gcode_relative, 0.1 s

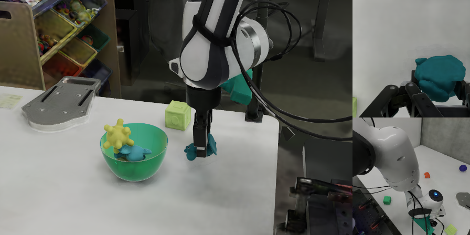R 415 -312 50, -3 2 -100, -2 100 2, 51. Camera 310 526 646, 17 -84 -52, -98 -20 0

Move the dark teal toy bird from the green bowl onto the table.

G91 G1 X-0.3 Y0.2 Z-2.8 A0.0 B0.0 C0.0 S10.3
